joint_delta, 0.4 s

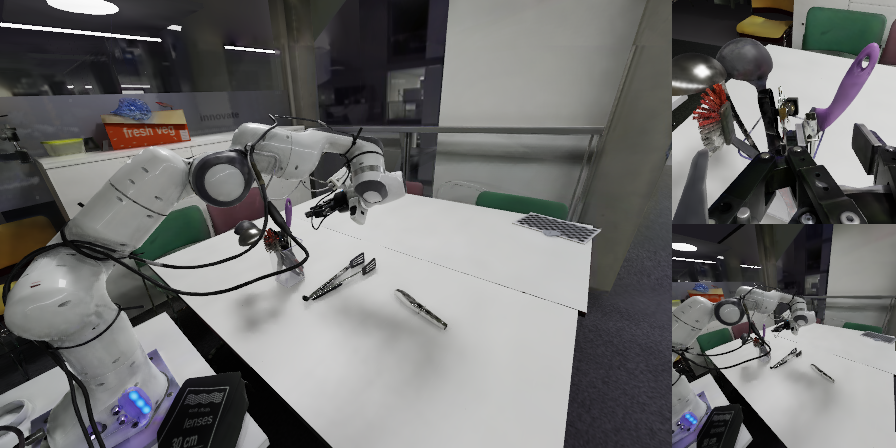R joints -14 51 -6 -62 57 64 48, 628 28 281, -35 87 -35, 92 38 3, 41. Camera 39 -653 635, 66 63 -41, 67 -74 -6

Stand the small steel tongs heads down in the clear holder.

done
